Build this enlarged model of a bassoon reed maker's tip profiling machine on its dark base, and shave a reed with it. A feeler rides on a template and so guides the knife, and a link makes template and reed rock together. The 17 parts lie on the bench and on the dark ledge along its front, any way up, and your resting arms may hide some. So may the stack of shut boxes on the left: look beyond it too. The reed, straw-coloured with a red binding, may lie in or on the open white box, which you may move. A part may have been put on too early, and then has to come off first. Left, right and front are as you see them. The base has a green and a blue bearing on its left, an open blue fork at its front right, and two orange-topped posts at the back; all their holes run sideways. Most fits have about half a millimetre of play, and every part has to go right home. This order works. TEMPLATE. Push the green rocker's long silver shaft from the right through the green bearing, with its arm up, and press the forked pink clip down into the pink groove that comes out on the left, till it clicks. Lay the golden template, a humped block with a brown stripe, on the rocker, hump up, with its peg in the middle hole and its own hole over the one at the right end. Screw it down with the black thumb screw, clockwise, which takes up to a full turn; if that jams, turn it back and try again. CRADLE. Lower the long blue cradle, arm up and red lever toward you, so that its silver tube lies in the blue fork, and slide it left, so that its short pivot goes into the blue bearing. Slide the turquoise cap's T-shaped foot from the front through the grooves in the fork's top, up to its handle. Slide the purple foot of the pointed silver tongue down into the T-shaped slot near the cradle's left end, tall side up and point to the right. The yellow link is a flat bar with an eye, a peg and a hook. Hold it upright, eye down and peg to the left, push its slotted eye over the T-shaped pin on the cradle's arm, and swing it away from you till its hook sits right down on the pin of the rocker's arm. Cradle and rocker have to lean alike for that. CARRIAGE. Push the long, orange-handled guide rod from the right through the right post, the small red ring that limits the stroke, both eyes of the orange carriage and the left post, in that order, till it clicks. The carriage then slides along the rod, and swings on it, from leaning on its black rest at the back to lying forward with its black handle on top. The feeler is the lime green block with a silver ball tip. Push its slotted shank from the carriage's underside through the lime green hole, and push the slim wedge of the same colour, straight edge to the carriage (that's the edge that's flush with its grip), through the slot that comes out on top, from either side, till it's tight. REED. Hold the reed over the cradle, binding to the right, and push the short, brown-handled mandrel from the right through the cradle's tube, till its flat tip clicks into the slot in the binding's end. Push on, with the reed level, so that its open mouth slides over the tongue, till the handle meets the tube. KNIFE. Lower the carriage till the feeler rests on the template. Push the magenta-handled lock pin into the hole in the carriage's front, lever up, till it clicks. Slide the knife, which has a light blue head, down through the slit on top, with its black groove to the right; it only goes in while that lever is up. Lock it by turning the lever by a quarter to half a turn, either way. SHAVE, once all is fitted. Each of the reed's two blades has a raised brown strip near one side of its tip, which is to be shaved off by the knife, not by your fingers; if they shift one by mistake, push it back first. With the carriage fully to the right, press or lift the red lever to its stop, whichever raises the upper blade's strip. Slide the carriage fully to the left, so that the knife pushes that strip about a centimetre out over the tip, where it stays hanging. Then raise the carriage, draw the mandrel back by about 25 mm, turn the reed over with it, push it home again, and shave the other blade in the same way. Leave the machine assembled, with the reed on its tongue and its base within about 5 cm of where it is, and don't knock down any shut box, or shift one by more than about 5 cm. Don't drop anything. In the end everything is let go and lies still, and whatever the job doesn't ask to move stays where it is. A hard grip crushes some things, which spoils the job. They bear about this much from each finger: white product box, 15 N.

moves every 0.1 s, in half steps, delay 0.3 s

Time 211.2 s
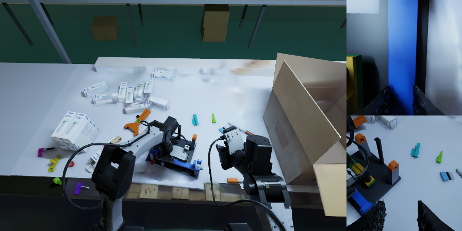C551 R543649334473557578592492537033 L498703341526596492467501406023

L502498502
L502498502
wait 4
L502498502
L502496502500500502490
L500496504
L498494504
L498494506
L496496506
L496496506
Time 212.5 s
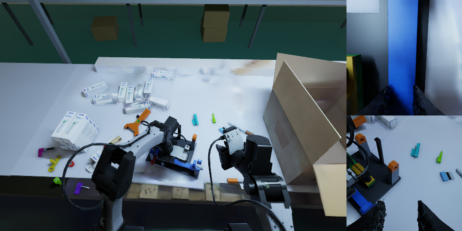C551 R543649334473557578592492537033 L498703341525596492467501406023

L498496504
L496496504
L494496506
L494496506
L492496506
L492496506
L492496506
L492496506
L492496506
L492496506
L496498504
hold
L504500502
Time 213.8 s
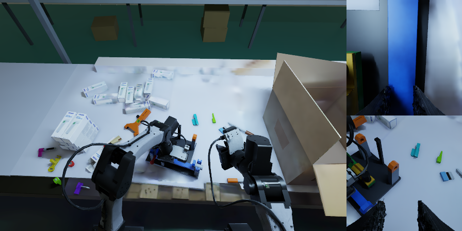C551 R543649334473557578592492537033 L497703342524597492467501406023

L504500502
L504500502
L504500502
L504500502
L504500502
L504500502
L504500502
L504500502
L498500504500500502490
L492500506
L488502509502500502490
L484502509504498504490
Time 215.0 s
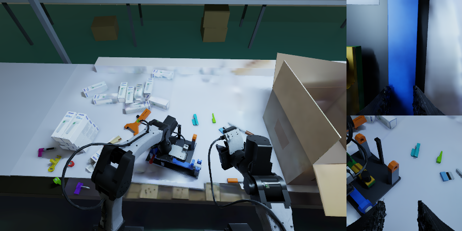C551 R543649334473557578592492537033 L496703342523597492467500406023

L488502509
L492502506
L492502506
L492502506
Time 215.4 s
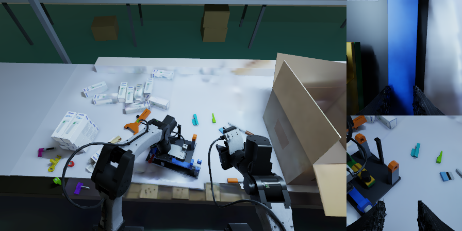C551 R543649334473557578592492537033 L495703342523597491467499406023

L492502506
L492502506
L492502506
L492502506
L492502504
L492502504
L492502502
L492502502
L492502502
L494502502502500502490
L498500502
L498500500500500502521
L498500500500500500521
L498500500500500500518
L515498481492504494500
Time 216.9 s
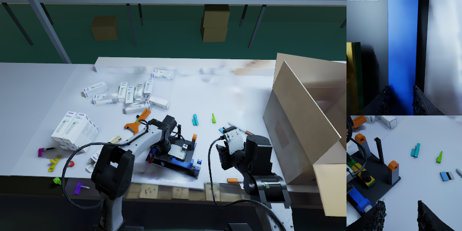C551 R543649334473557578592492537033 L495703342523597492467500406024

L529496471490506490500
L532496466487508489500
L527482471487506489500
L521468473488506491500
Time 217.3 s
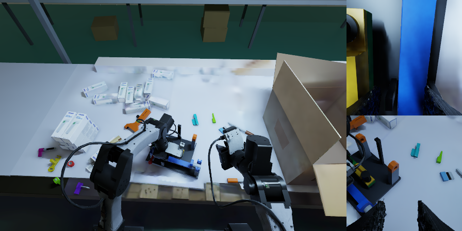C551 R543649334473557578592492537033 L490704347518598498470504405043

L511448477490504490500
L507430484492504490500
L509438488493504488500
L511452483493504488500
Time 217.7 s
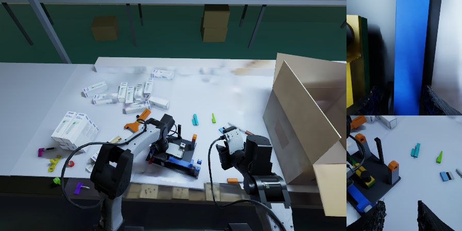C551 R543649334473557578592492537033 L491703346518598496470502405043

L509468482492504490500
L509476484492502490500
L511478487494502490500
L513478489494502490500
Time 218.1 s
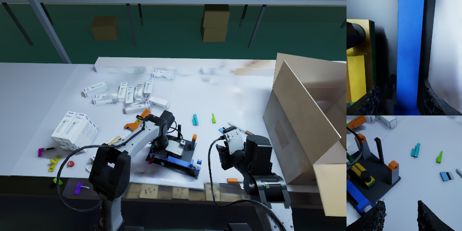C551 R543649334473557578592492537033 L491697346518598496469502405043

L512480491496502490500
L508484494498502492500
L504492496
L502496498
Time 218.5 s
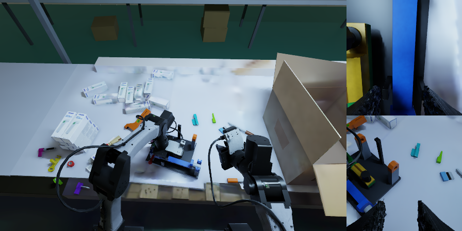C551 R543649334473557578592492537033 L492696345520598494468501405043

hold
hold
hold
L496472504
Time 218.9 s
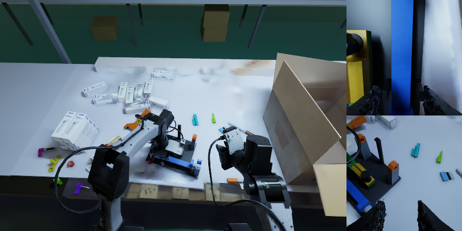C551 R543649334473557578592492537033 L492694344523597493467501405043

L490446506
L471418511504484500500
L450410506504470500500
L434420497504458500500
L430434495504450500500
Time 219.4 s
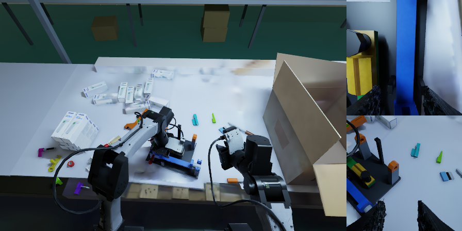C551 R543649334473557578592492537033 L492689346524597495468503405043

L432454495504446500500
L434472497502444500500
L432494499498442500500
L432506503496440502500
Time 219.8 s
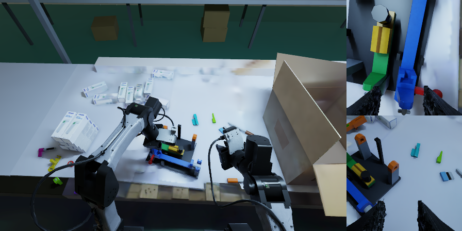C551 R543649334473557578592492537033 L483674347528596506486510402043

L432516509494438502500
L433518513494438502500
L433522515494438502500
L433524517494438502500
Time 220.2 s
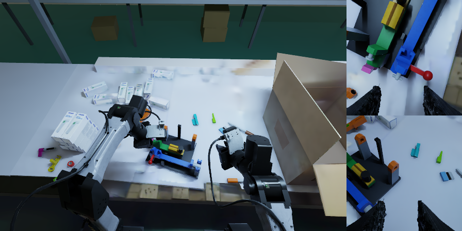C551 R543649334473557578592492537033 L473668346528595514513510401043

L433526517496440504500
L433528519496440504500
L433528517496440504500
L431528517496438502500
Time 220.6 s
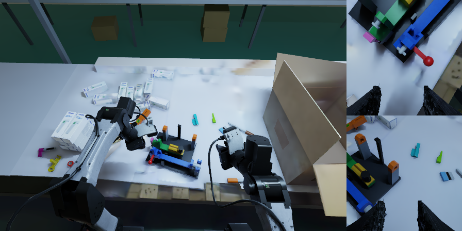C551 R543649334473557578592492537033 L463669346524596516540505409043

L431530515494438502500
L431532513494438502500
L432532511494440504500
L432534509494440504500
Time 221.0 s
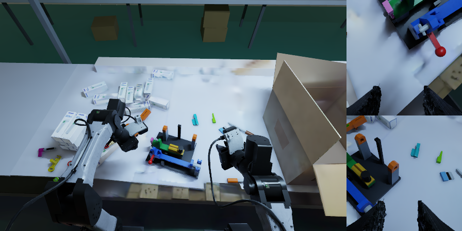C551 R543649334473557578592492537033 L454671346520596518564501423043

L450526510498456504500
L452526510498458506500
L456526508498460506500
L454528506498460506500
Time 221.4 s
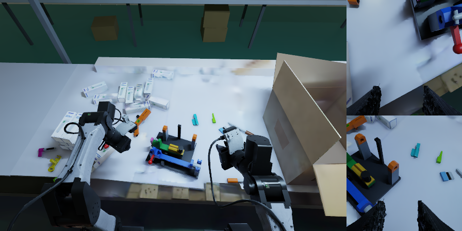C551 R543649334473557578592492537033 L445673346517597518582496444043

L462524508498470506500
L466522510500474506500
L468522510500476506500
L466524508500476506500
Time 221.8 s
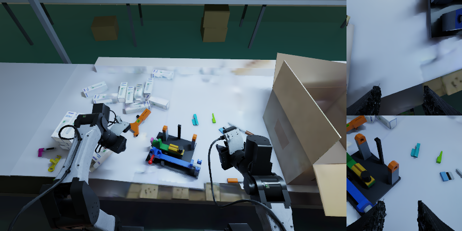C551 R543649334473557578592492537033 L440675345514597517591494458043

L468524508498476508500
L468522508500476508500
L468522508500476508500
L470522507500480508500
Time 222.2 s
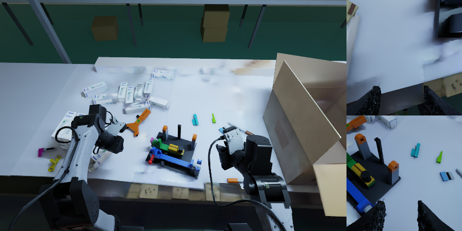C551 R543649334473557578592492537033 L437676345514598517594493467043

L476520507500484508500
L480518509500490508500
L482518509500492508500
L482518509502492508500
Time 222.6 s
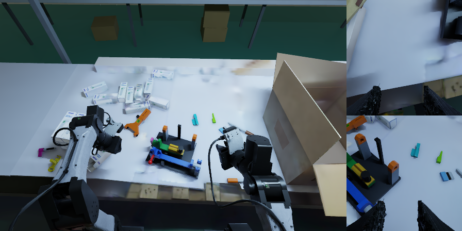C551 R543649334473557578592492537033 L435677344512598517596492474043

L485518511502492508500
L486514509502494508500
L490506508502496506500
L494504506
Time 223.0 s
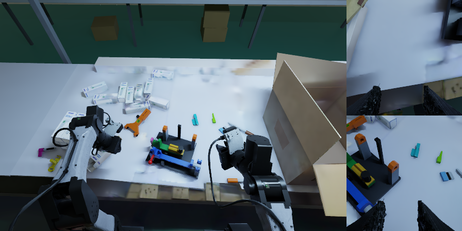C551 R543649334473557578592492537033 L434677344512598517597493476043

L498504502
hold
hold
L484508493496484498500
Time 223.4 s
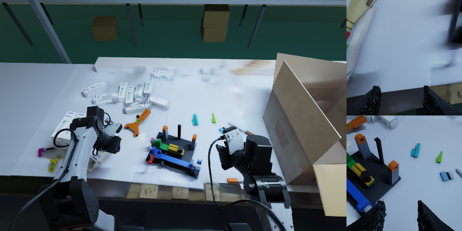C551 R543649334473557578592492537033 L432678346508598519598496478043

L467514488494468496500
L451520480492456496500
L447522479490450496500
L449522478492448496500
